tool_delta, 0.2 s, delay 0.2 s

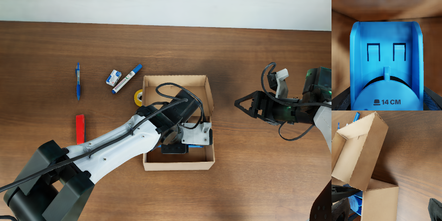R 235 678 311, -67 64 37, 71 70 8, 78. L 60 748 244, 31 93 18, 0 19 -98, 55. Camera 811, 2 91 40, 100 -2 0

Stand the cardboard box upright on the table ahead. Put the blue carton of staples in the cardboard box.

R542505530528505530510 L492502538503502501460
